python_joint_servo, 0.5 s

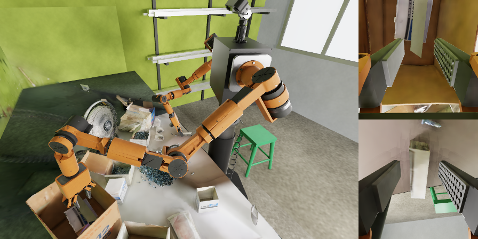R joints 136 -80 -141 -75 56 116 45, 250 -176 26, -38 -3 -92, 7 -100 0, 47. L joints -143 -72 110 -60 -35 96 28, 672 476 250, 19 -15 -97, -61 -79 0, 38. Torso joints 84. Base. Camera 338 870 868, -5 -82 -56, -100 7 0
right.servo_j([2.368, -1.392, -2.465, -1.309, 0.977, 2.023, 0.793])
right.gripper.move(0.047)
left.servo_j([-2.497, -1.265, 1.924, -1.056, -0.608, 1.684, 0.480])
left.gripper.move(0.038)
torso.move(0.084)
base.move(0.000, 0.000, 0.000)

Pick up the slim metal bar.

right.servo_j([2.361, -1.391, -2.470, -1.303, 0.973, 2.011, 0.788])
right.gripper.move(0.046)
left.servo_j([-2.514, -1.264, 1.924, -1.060, -0.612, 1.703, 0.475])
left.gripper.move(0.040)
